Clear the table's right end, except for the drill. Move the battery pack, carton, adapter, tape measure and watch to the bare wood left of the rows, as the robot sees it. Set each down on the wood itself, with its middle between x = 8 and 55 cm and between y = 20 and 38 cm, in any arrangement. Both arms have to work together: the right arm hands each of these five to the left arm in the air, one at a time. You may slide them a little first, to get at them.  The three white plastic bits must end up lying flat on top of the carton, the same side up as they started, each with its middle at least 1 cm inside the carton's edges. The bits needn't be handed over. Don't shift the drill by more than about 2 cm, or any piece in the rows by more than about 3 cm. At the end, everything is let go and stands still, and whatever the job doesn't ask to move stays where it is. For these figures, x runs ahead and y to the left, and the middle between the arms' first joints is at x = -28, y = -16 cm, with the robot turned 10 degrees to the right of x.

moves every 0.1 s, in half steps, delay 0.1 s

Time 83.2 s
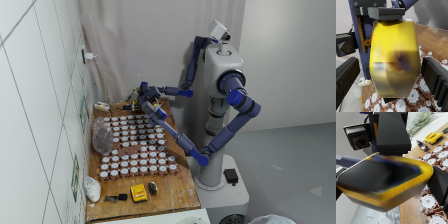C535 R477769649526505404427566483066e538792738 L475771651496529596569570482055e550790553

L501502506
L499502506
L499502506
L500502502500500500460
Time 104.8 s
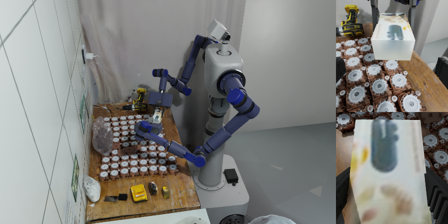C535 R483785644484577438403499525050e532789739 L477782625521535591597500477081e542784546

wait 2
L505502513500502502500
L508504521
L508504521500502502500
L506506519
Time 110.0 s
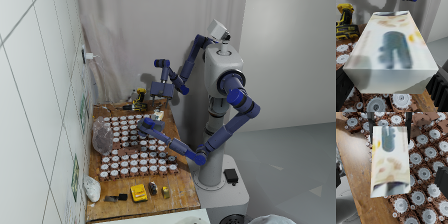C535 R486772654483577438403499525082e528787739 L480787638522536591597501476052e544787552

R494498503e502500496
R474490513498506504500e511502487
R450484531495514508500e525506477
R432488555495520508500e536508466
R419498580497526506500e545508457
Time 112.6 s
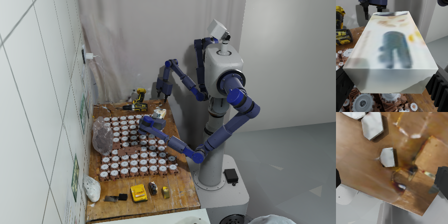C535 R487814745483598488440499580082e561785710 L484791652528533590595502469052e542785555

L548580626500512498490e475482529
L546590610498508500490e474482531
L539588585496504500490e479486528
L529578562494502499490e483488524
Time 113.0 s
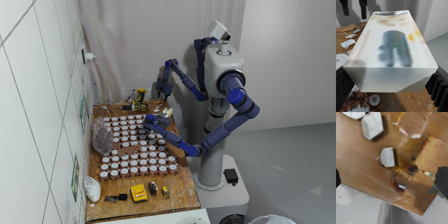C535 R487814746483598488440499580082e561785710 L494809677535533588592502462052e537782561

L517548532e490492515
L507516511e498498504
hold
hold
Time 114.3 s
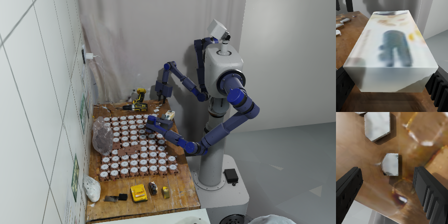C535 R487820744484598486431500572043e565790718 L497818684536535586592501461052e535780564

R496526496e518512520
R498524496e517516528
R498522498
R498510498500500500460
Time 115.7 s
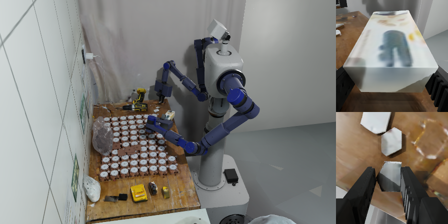C535 R486813737485598485431500572020e563790718 L497818684536535586592501461052e535780564

R500422468
R498456482
R498490496
hold
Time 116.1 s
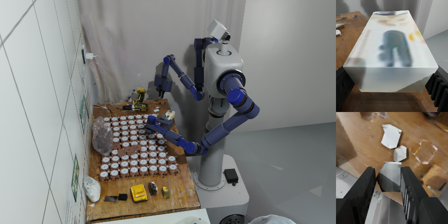C535 R486801732484598485431499572020e556788716 L497818684536535586592501461052e535780564

hold
R501502490500498500490e504500498
R506508466500490498490e517498494
R513516437500480496490e532496487
R520518410500474496490e546494485
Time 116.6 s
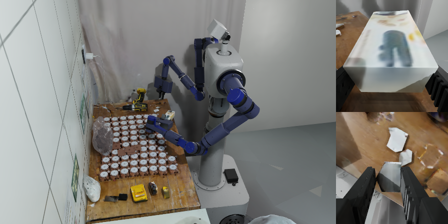C535 R487802727486598485427500568020e559788715 L497818684536535586592501461052e535780564

R530518393500470498490e554492484
R537516383500466500490e558490484
R541510388500468500490e554490488
R541504398498472502490e545490489
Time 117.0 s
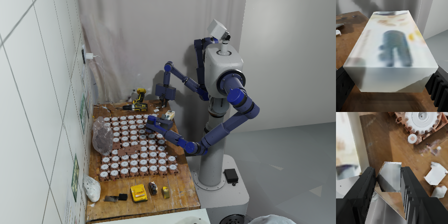C535 R493806705491598483413501550020e569786712 L497818684536535586592501461052e535780564

R537502420498478502490e539490492
R524498450500486502490e521494494
R508498481e506498497
hold
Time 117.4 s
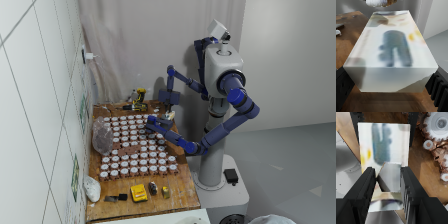C535 R500806690492598481407500538020e576784711 L497818684536535586592501461052e535780564

hold
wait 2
R502506500
R504510500
R506512501
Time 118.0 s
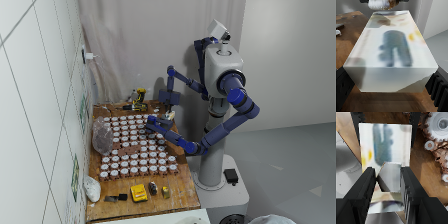C535 R500807690492598481407500538020e577785711 L497818684536535586592501461052e535780564

R506512501e501520528
R504512500e495522532
R500510502
R500510500
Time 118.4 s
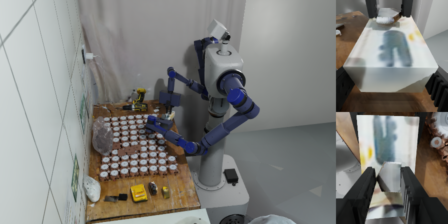C535 R501810691492598481407500538020e577787715 L497818684536535586592501461052e535780564

R500510500
R500506500500502500514e498508514
R500500500500502500510e497508512
R500500500500500500505
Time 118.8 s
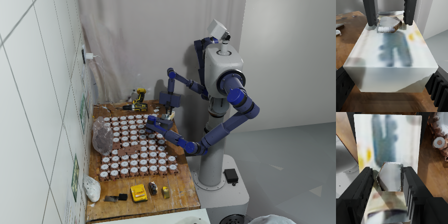C535 R501811690492598481408500539028e578788717 L497818684536535586592501461052e535780564

hold
hold
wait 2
R502478502
R502456504
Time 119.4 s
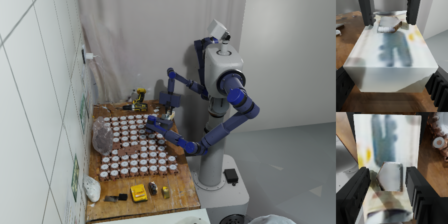C535 R501810690492598481408500539030e577788717 L497818684536535586592501461052e535780564

R494448517500500502536
R491448529500500502536
R494472517500500500523
R498494504500500500506
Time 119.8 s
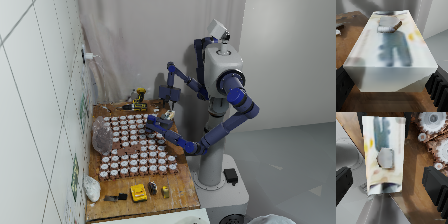C535 R500800694491598481408499538063e571787715 L497818684536535586592501461052e535780564

hold
hold
R498500504e498500500
R489504511502496500500e494498497
R480508520502492500500e489498495
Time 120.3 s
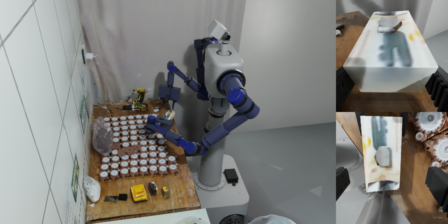C535 R500800695492598481407499537066e569787715 L497818684536535586592501461052e535780564

R471510529504490502500e483496494
R463512540506486503500e479496492
R461516548506484501500e473494491
R462518554506484501500e473492491
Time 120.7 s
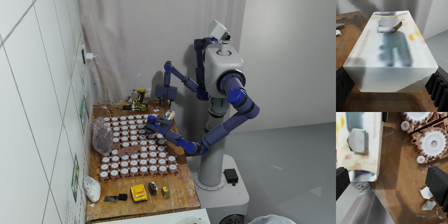C535 R493803702492598484404497527066e565786713 L497818684536535586592501461052e535780564

R461518560506482501500e471492489
R463520562506480499500e467490488
R469522563506480499500e469490491
R475520562504478498500e471490493
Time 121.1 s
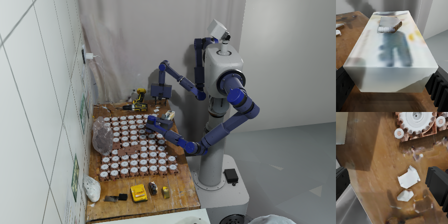C535 R485807715494599487401496512066e559784711 L497818684536535586592501461052e535780564

R479520560502478498500e469490493
R484520557502482496500e471490493
R491518549502484496500e475490493
R495516544500484498500e479492494
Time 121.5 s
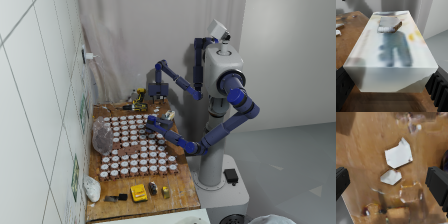C535 R481811728498599489400498495066e553782709 L497818684536535586592501461052e535780564

R496514536500488498500e482494496
R497510526500492498500e486496498
R498506514e492498499
R500502504e498498500
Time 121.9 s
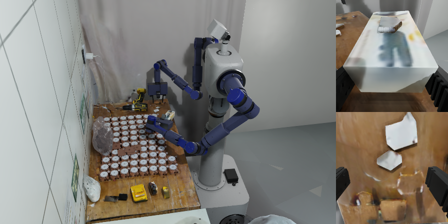C535 R480814734500599489401499487066e549781708 L497818684536535586592501461052e535780564

hold
hold
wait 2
R500512500500496500492
R500524498500494500492
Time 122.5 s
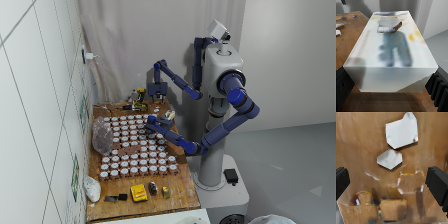C535 R480814735501599489401499486064e549781709 L497818684536535586592501461052e535780564

R500528496500494500500
R500516498e508520523
R502516498e509522527
R502524500
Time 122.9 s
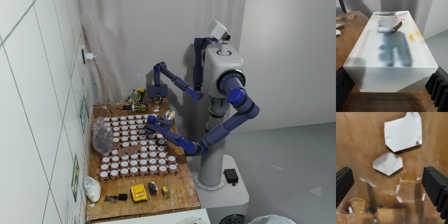C535 R480819734501599490401499483059e551783711 L497818684536535586592501461052e535780564

R500528498
R500526496
R502522496e510516519
R502522498e511518525
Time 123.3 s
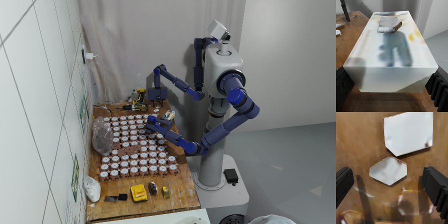C535 R480824734501599490402499483058e554785713 L497818684536535586592501461052e535780564

R500512500500498500460
R500502500500500498460
R500500500500500500460
R500500500500500500466
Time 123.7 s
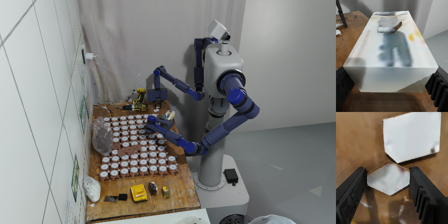C535 R480826733501599489402499482034e555787715 L497818684536535586592501461052e535780564

R500500500500500500466
R500500500500500500466
R514464498
R529426493
R533414492
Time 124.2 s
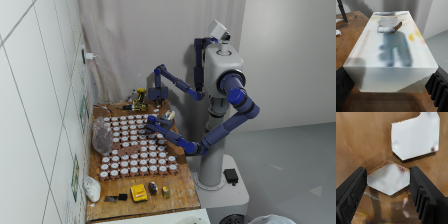C535 R483821733502599489402500482034e555787715 L497818684536535586592501461052e535780564

R533414492
R517452496
R502490498
hold
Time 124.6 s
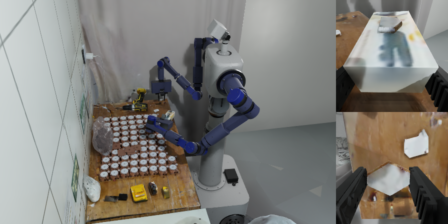C535 R488808732501599489402499482034e553785713 L497818684536535586592501461052e535780564

hold
R499500490e504500498
R500502460e513498495
R501504422e523498490
R508504390498498498490e529496489
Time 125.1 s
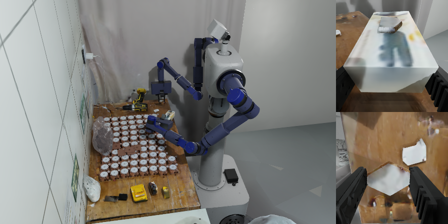C535 R488808726501599489401499483034e555785713 L497818684536535586592501461052e535780564

R518502371e534494488
R529500366e535494490
R539498369e533494492
R543496382502498500490e529494493
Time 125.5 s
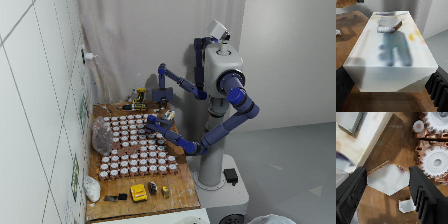C535 R492808698502599489401500483034e562784711 L497818684536535586592501461052e535780564

R538496412e521494494
R526496445e515496496
R510498479e506498499
hold
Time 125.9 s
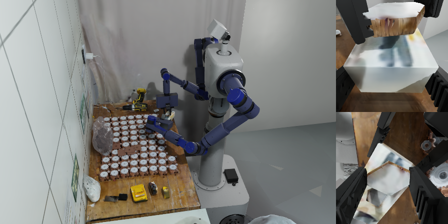C535 R499808682502599489402500482034e566784710 L497818684536535586592501461052e535780564

hold
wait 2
R500506502
R500514502
R500514500
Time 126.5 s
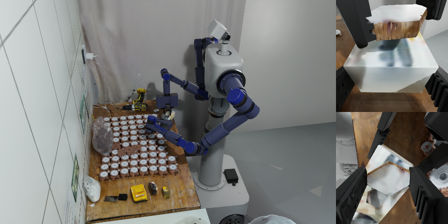C535 R499808682502599490402500482034e567784710 L497818684536535586592501461052e535780564

R502510500
R500510500e494512515
R500510500e492512519
R500504502498498500514
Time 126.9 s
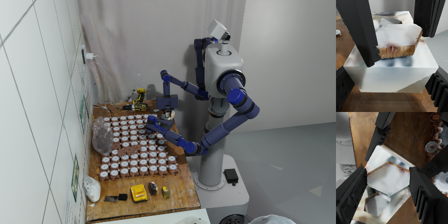C535 R499811682502599490401501483034e567785712 L497818684536535586592501461052e535780564

R500500502498498500511
R500500500500500500507
hold
hold
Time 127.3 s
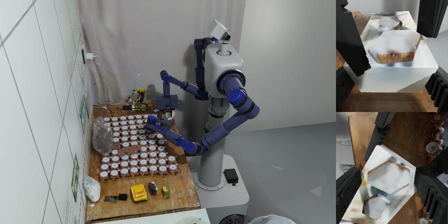C535 R499811682503599489402501482045e566786713 L497818684536535586592501461052e535780564

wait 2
R500478502
R500456502
R494450515500500500521
R489448529500500500521
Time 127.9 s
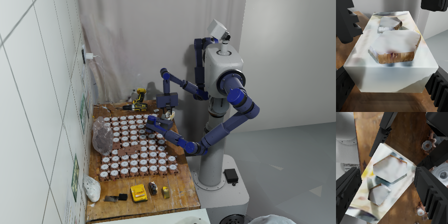C535 R499806683503599489402501482051e564785712 L497818684536535586592501461052e535780564

R492472517500500500509
R498492504
hold
hold
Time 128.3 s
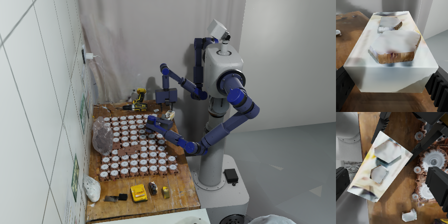C535 R498800686503599489402500482066e560784711 L497818684536535586592501461052e535780564

R493504507e500500500
R473510525502500502500e496498498
R452518549504498504500e490496495
R440528572504498504500e487494493
R438534590506498505500e485494492
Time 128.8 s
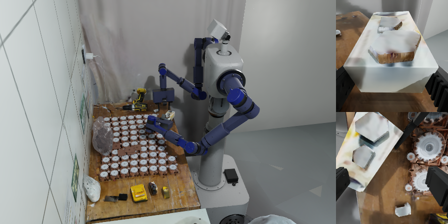C535 R491804694501600491402499480066e558783710 L497818684536535586592501461052e535780564

R444538603508496503500e483494492
R456538608510496501500e483494492
R469534599510498501500e485494494
R483528581508498499500e489496495
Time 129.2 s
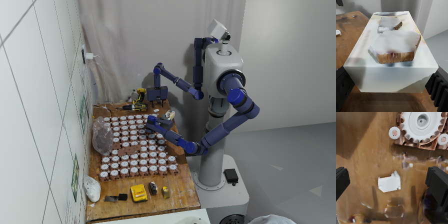C535 R480812715499600497403498476066e555782709 L497818684536535586592501461052e535780564

R493518547e492498497
R498506516e498500500
hold
hold
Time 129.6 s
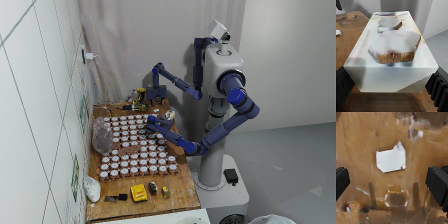C535 R478815724500600500403500475066e553782708 L497818684536535586592501461052e535780564

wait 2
R498512500
R498524500
R498528498e509522529
R500516498e502524532
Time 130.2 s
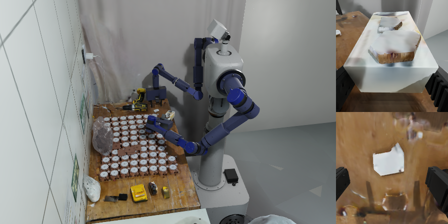C535 R477817724499600499403499476066e554782709 L497818684536535586592501461052e535780564

R500516502
R500524502
R502528500
R502528500e509518525
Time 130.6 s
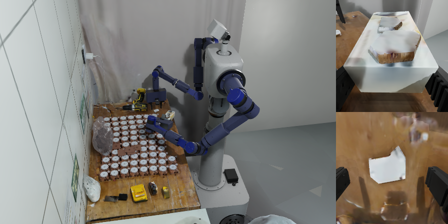C535 R477822724499600499403499475066e555786713 L497818684536535586592501461052e535780564

R500524500e507520531
R500522502
R500512502502498500460
R500502500502500500460
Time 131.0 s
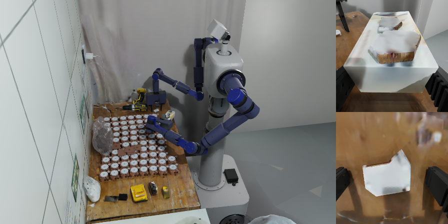C535 R477826724500600500403499475059e557788717 L497818684536535586592501461052e535780564

R500500500500500500460
R500500500500500500462
R500500500500500500462
R500500500500500500462
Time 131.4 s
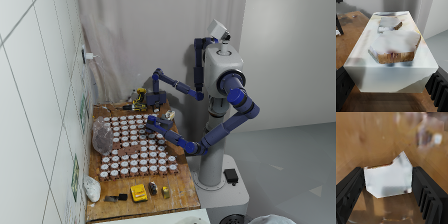C535 R477826724499600500403499475039e557788717 L497818684536535586592501461052e535780564

R514468498
R527434493
R529424491
R529424493
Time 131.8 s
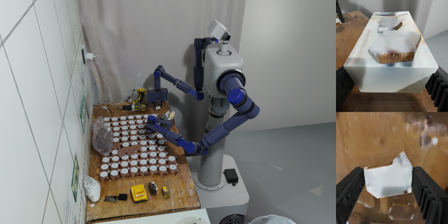C535 R481818723500600500403500475039e557787716 L497818684536535586592501461052e535780564

R529424493
R529422491
R515456496
R502490498e502490484
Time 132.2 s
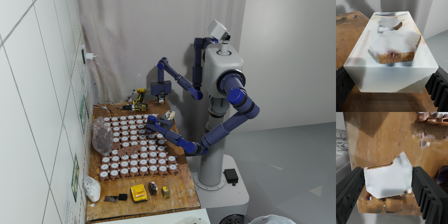C535 R487803722500600500403500475039e554785713 L497818684536535586592501461052e535780564

Re506492487
hold
hold
hold
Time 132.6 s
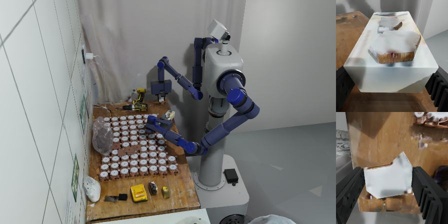C535 R487802721499600500403499475039e554784712 L497818684536535586592501461052e535780564

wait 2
R502500498e502500500
R505502494500506500490e506500499
R507506489500514500490e510500499
R510508483500518500490e514502500
R513508477500522500490e518502498
R517510474500526498490e523500496
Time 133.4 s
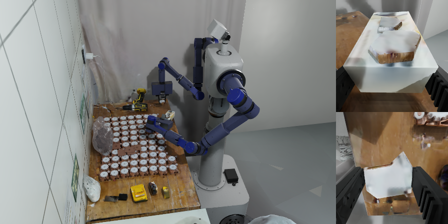C535 R489803719499600500401499487039e557784712 L497818684536535586592501461052e535780564

R519510470502528498490e525500497
R520510466502530500490e528502497
R522510466500532500490e530502499
R524510466500534500490e528500499
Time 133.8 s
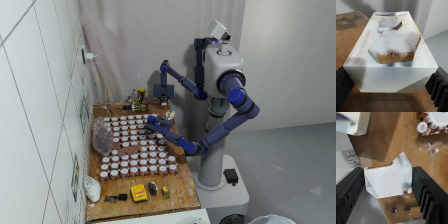C535 R493805712500600501401500510039e562785711 L497818684536535586592501461052e535780564

R524510466500534500490e530500497
R526508465500532500490e528500497
R524506466500528500490e526500499
R521506470500526500490e524498499
